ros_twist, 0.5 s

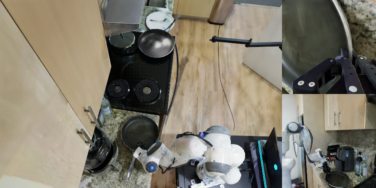R 445 -114 34, 13 -48 -87, -19 85 -49, 9. Camera 448 263 1602, 1 -46 -89, -100 -3 0

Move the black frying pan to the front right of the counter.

twist: {linear: {x: 0.000, y: 0.000, z: -0.009}, angular: {x: 0.02, y: 0.00, z: -0.01}}
gripper: {position: 0.000}
